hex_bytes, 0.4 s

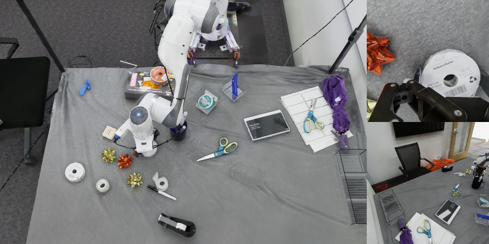R -150 1375 547, 0 100 2, 64 -1 77, 88. Camera 1381, 1 90 45, 100 -1 0

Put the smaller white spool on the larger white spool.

8008067FE80080080000A
